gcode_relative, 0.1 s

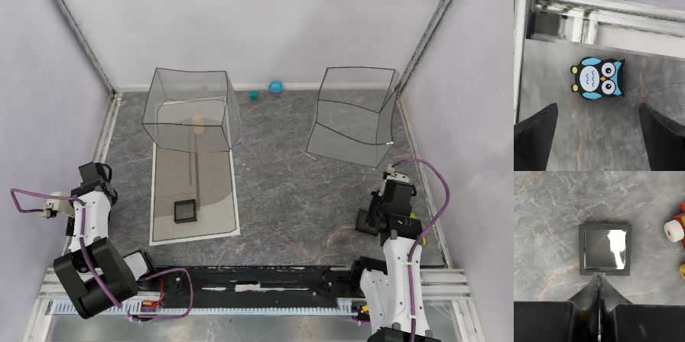R 180 -345 92, 57 -16 -80, -28 -96 -1, 0. L 139 473 78, -12 66 -74, 98 18 1, 78. Camera -167 -24 966, 49 2 -87, 3 -100 -1

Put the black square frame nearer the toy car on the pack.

T2 G91 G1 X0.0 Y0.0 Z0.0 A0.0 B0.0 C0.0 S78.2
